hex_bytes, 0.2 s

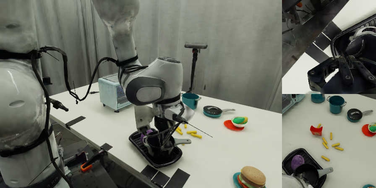R 81 415 472, 0 100 6, -8 -6 99, 7. Camera 496, 0 37 93, 100 0 0

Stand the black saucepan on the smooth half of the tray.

7BC89567682B828894A9B
